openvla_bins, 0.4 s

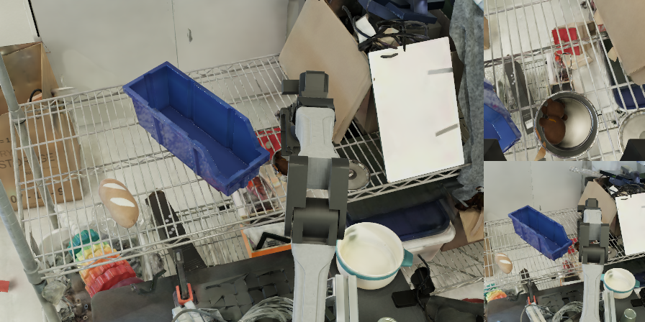R 121 -8 1390, -9 14 99, 100 -1 9, 38. Camera 1116, 0 -67 -74

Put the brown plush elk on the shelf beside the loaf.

118 130 128 127 126 128 132
